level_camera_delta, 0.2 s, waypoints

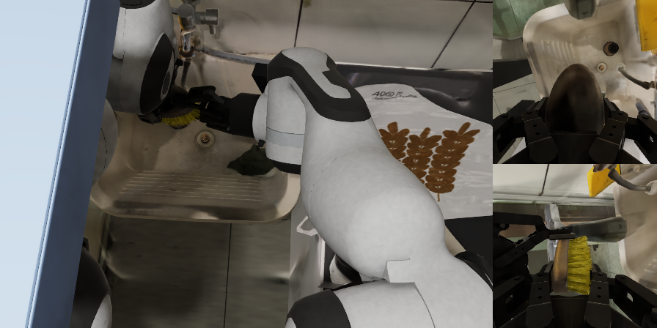R -110 888 419, -89 35 30, 33 94 -11, 36. L -155 896 436, -3 100 1, 31 1 95, 61. Camera 1405, 0 94 33, 100 0 0

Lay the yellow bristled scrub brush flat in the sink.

R499500500501500500518 L499500500500500501460
